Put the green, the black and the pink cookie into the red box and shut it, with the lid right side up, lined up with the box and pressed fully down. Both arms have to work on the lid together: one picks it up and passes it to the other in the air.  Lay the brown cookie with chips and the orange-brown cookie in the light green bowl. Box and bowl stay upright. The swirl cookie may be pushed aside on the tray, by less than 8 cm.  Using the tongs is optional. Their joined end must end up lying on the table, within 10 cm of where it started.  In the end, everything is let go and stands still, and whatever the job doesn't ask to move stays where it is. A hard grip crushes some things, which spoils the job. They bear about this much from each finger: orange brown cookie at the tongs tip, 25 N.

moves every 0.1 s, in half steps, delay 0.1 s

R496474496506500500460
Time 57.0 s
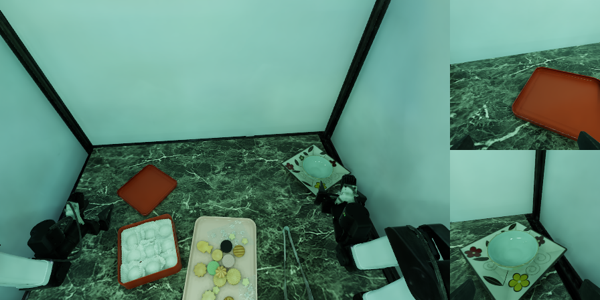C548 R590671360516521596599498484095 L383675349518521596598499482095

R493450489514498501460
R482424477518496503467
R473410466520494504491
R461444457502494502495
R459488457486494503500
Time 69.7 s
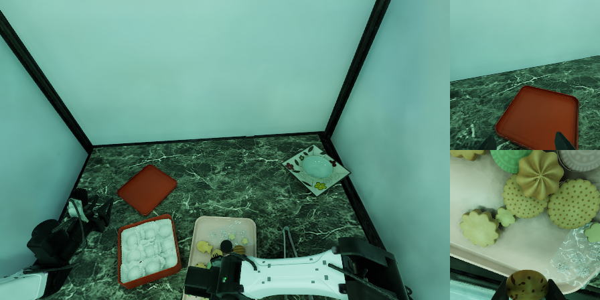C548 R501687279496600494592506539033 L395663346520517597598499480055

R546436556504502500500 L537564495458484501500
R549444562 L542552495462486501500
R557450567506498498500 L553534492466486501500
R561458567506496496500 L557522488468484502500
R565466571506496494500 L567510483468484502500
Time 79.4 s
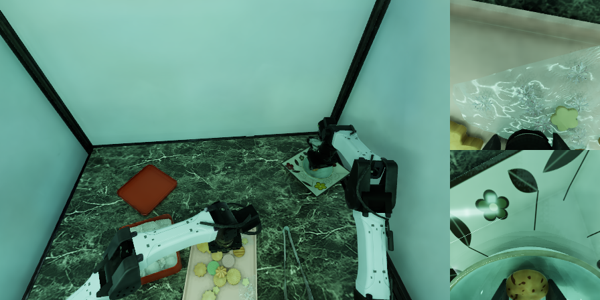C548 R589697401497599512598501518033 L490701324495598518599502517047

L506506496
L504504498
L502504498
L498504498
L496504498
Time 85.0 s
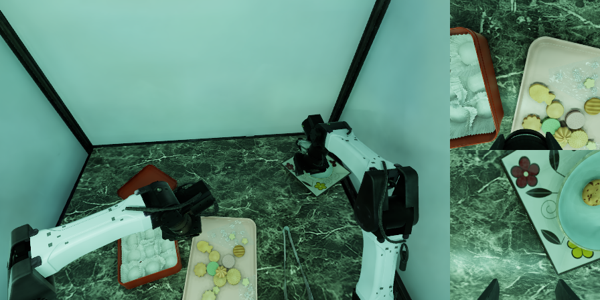C548 R568677378495600508599504515051 L462669321499597524598496520037

R450472466508512499500 L455452541517504487490
R450470466510512501500 L454454547519504485490
R453472464508514501500 L454462547519504487490
R446478450506514500500 L439478543515504491490
R455474464508512501500 L459470543517504489490
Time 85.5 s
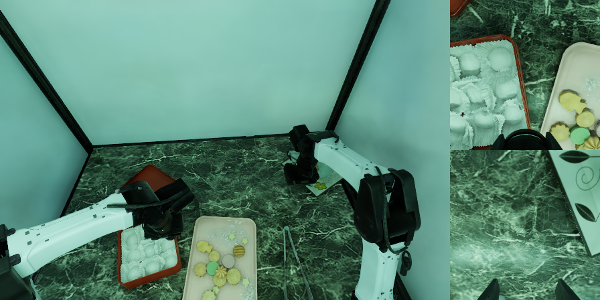C548 R558679367496600503599504512051 L448672323496598521598499521037

R449474462508512501500 L458474547517504489490
R451476460506514498500 L458480545517506489490
R442480449504516498500 L446492544515506491490
R453476460506514498500 L461482543517506491490
R453478456504514498500 L462484547517506491490
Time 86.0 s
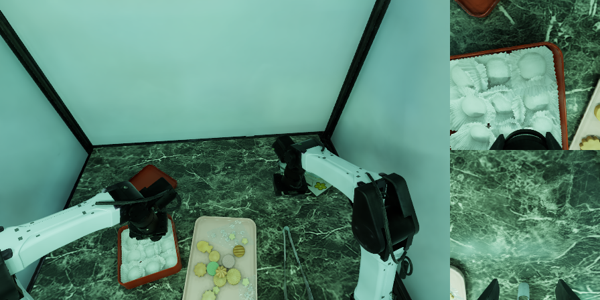C548 R547681357497600499599503510051 L435678324493599516597503523037

R455478454504516498500 L466488548517506491490
R448480444504516498500 L454500547515506491490
R457478455504512498500 L464490545517506491490
R454476452504512498500 L476482546521506492490
R456474452504514498500 L492472548523508490490
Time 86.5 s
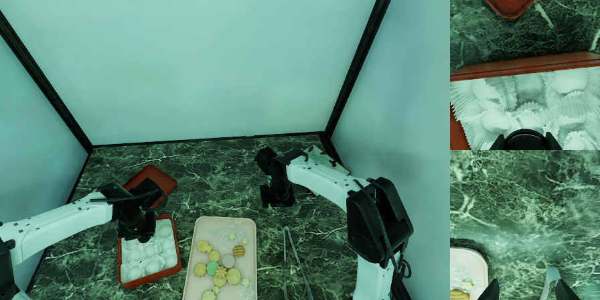C548 R537683347498600496600502507051 L424685325491599510597506524037

R448478440502516498500 L494472546523508490490
R462476449502514498500 L497468544521506492490
R460476445502514498500 L499464544521504492490
R460474445502516498500 L507460543523504492490
R451474434502516498500 L509458541523504492490
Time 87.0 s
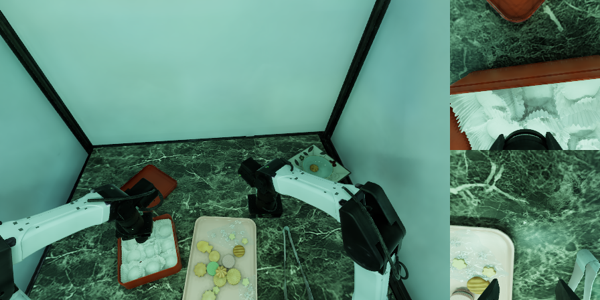C548 R527684338499600494600501504051 L422687326492599510597505522037

R462474447502512500500 L507460541523502492490
R462484447502512500500 L507458539521502492490
R462494449502514500500 L505462537521502494490
R456502442500514500500 L504470528514502495490
R461500453502510500500 L504482520510502499490
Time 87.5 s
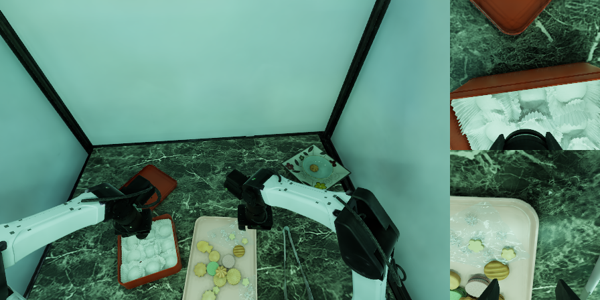C548 R519684328500600492600500500051 L422684328496599516598501521037

R465508463502510500500 L503490514506500500490
R472518474502512500500 L503494510
R474524476502512500500 L502496506
R476526474502510500500
R474518476502508500500
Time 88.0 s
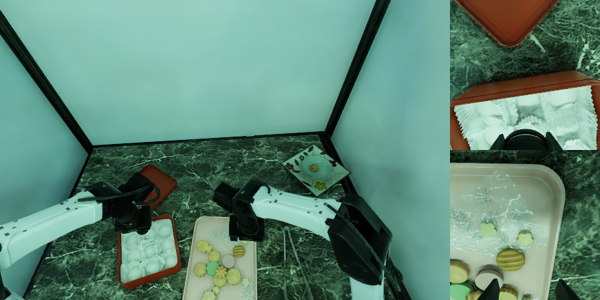C548 R513687320500600492600500498051 L423682331497598520598499520037

R477512482502506500500 L500504498
R481510489502506500500 L500504496
R483508489504506500500 L498504498
R483508489504506502500 L498504498
R481508487504506502500 L498504498
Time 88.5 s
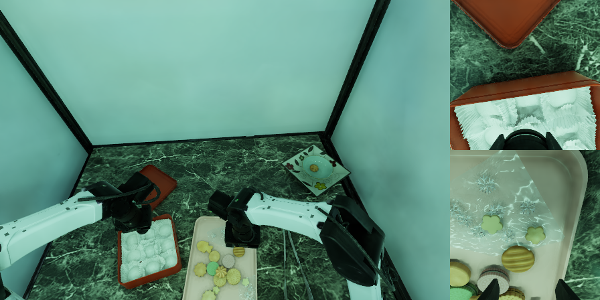C548 R510690317500600492600500497051 L423682331497598520598499520037

R485508489 L500504496
R489506491 L500504496
R492502493 L498504498
R494500496 L498504498
R496500496 L498504498
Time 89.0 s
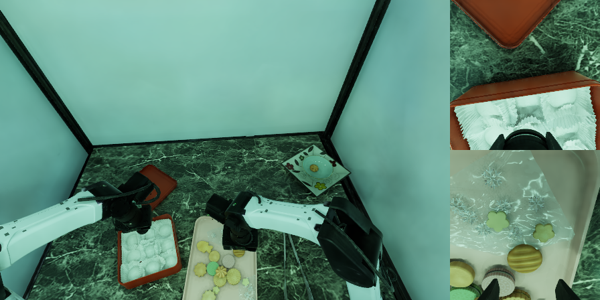C548 R508691316499600492600501496051 L423682331497598520598499520037

R496500496 L500504498
R496500498
hold
hold
hold
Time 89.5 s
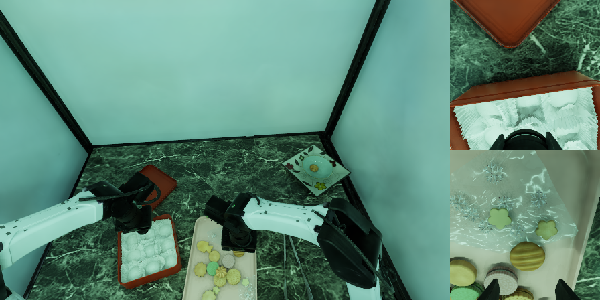C548 R508691315499600492600501494051 L423682331496598520598500521037

hold
R500504500500504498495 L500510502
R500508500500508498495 L502518504496500500490
R500518500500512500500 L502540506494500498490
R498524500500514500500 L503556508494500498490
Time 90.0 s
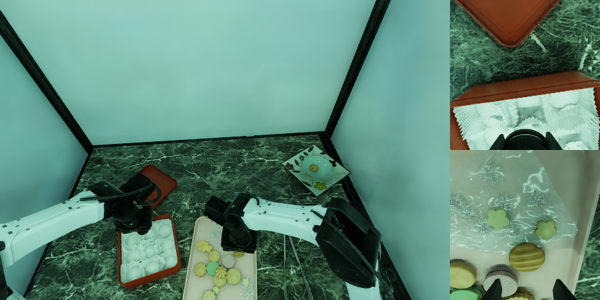C548 R508692315499600492600500492047 L423684331495598518598501521037

R498520500500512500500 L505546508
R498518502500508500500 L504548502
R498516502 L502546496
R500514500 L502548496
R500510500 L502540496
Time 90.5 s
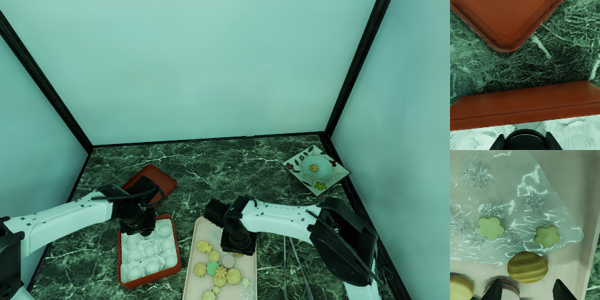C548 R507696315499600492599500486047 L423691332495598517598501522037

R500512500 L502534498
R500512500 L502530496
R500512500 L500526494
R502512500 L499522492
R502512500 L501518492
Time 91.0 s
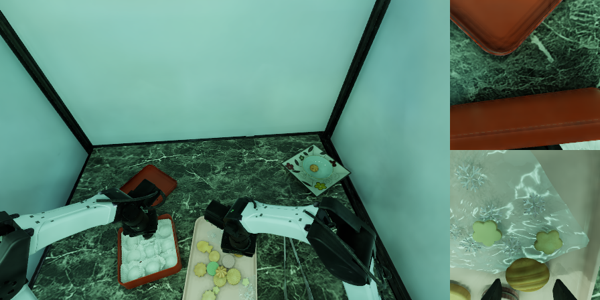C548 R508698315499600492599500486047 L423695333496598518598500522037

R502514500 L501514492
R502514500 L499514492
R502514500 L499512492
R502514500 L498508496
R502510500 L500504498
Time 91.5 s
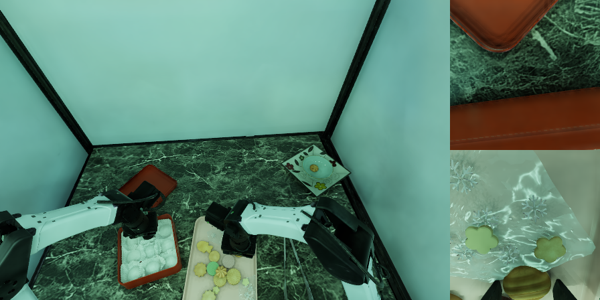C548 R508700315499600492599500486047 L423697332496599517598500522037

R502510500
R502510500
R504510498
R504510498
R504510498
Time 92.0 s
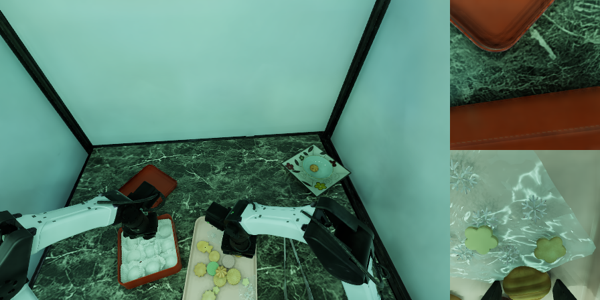C548 R508700315499600492599500486046 L423697332497599517598499521037

R504510498
R504510498
R504510498
R504510498
R504510498
R504510498
R504510498
R504510498
R504510498
R504510498500500500495 L500500500500500500514
R504510498500500500495 L500500500500500500511
R504510498500500498493 L500500500500500500510
R504510498500500498493
R504510498500500498493
R504510498
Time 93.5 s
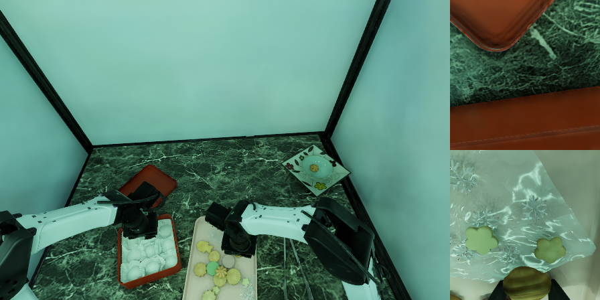C548 R508700315498600493599501486037 L423697332497599517598499521046

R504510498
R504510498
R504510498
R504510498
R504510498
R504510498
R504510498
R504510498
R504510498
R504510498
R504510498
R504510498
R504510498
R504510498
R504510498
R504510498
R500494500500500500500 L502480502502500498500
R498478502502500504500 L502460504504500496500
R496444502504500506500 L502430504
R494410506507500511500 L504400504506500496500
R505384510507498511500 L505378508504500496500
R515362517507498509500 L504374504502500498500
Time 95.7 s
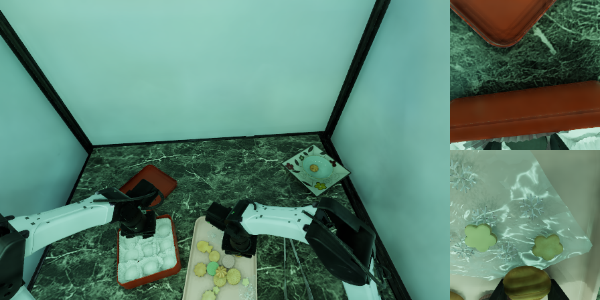C548 R508698315498600493599501486037 L423691332497599516598500521046

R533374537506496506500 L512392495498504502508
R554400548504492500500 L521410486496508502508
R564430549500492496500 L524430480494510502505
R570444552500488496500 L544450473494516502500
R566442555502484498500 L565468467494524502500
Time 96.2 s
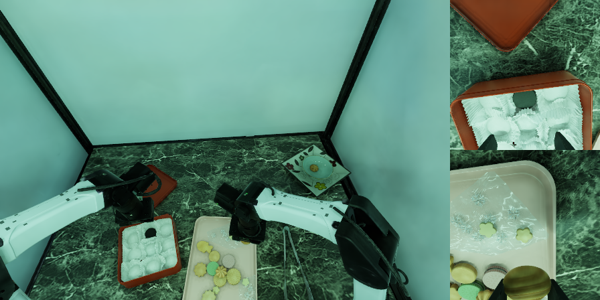C548 R515685321497600493599502485037 L425675333497599516598500519054

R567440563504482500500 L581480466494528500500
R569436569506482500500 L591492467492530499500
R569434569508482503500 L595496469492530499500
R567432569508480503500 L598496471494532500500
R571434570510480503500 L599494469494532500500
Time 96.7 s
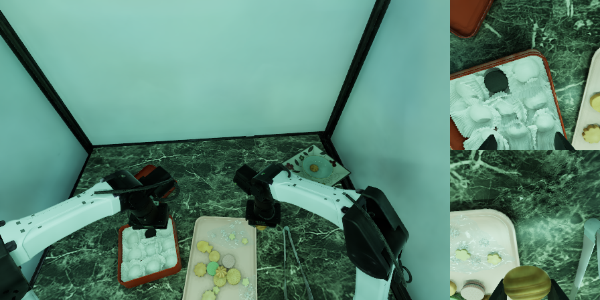C548 R527682332500600491599499489037 L439674329498599513600502503054

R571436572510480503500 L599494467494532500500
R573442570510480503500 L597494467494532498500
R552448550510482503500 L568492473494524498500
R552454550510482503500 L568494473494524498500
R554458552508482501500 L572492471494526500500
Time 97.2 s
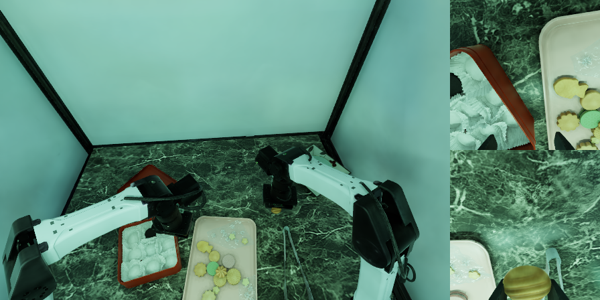C548 R540679344499600493600500493037 L456676325500599510599502485054

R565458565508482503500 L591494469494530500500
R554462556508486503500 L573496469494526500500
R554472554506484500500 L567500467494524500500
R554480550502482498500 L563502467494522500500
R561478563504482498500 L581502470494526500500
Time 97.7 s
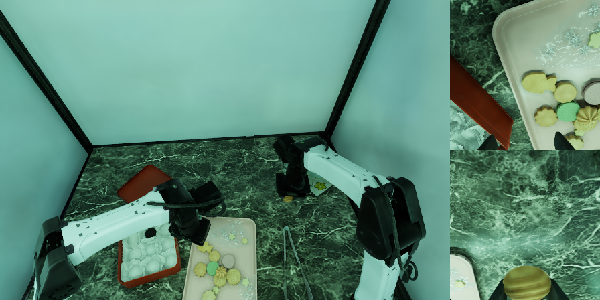C548 R550676354498600496600502498037 L469677323500600507596502471054

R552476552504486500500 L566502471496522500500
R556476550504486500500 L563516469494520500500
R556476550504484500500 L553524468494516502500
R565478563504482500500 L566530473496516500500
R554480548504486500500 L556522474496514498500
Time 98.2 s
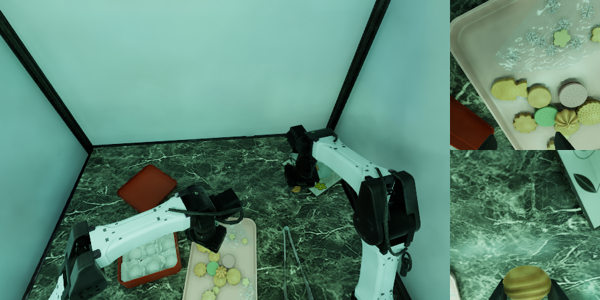C548 R560676364499600497600502503037 L481682321500600505592502461054

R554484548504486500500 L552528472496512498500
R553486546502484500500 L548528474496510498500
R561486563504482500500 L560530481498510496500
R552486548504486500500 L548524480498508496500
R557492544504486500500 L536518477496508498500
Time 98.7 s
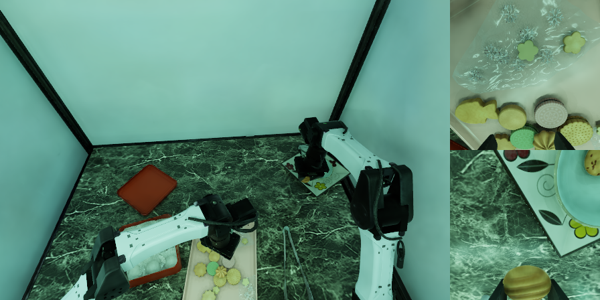C548 R570678375499600498600501507037 L491690319501600504590501456054

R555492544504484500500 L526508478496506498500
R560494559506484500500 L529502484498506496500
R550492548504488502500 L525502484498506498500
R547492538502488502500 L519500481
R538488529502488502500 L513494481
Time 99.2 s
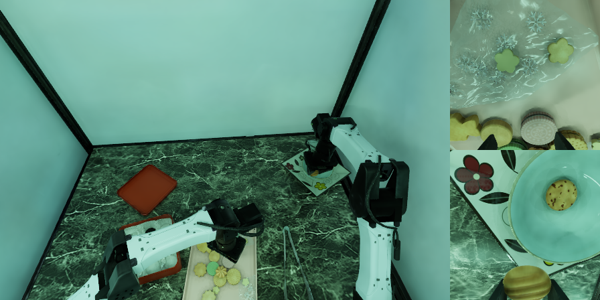C548 R581682384500600499599500510037 L494694318501600504589501454054

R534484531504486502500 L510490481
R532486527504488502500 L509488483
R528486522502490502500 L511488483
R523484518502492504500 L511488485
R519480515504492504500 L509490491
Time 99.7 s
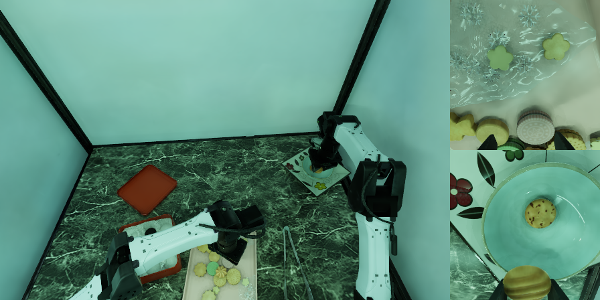C548 R586684389501600499599500514037 L495694317500600503588501453054

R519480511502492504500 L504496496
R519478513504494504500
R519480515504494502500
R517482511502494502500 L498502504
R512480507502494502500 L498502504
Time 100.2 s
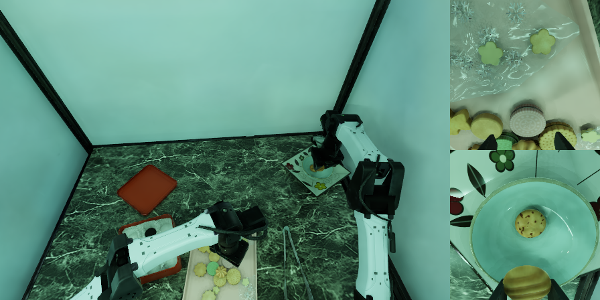C548 R589685392500600500599500515037 L496693316502600502588500452054

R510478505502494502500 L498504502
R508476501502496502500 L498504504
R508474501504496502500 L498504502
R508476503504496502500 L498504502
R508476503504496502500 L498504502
